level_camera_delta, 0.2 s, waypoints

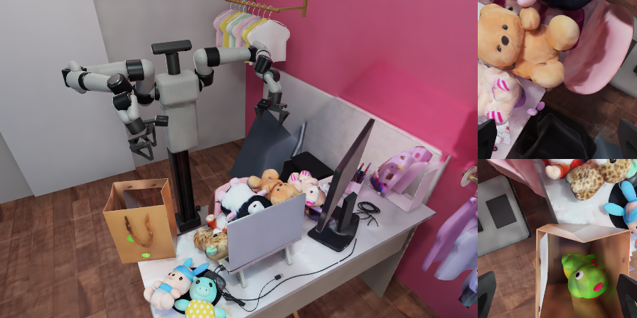R -311 555 866, 34 94 4, 12 0 -99, 89. L 128 558 1078, -14 96 -22, -86 -1 52, 89. Base. Camera 1013, 0 56 83, 100 0 0

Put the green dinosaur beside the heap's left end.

R500500500500500500500 L500500500500500500501 B509494500
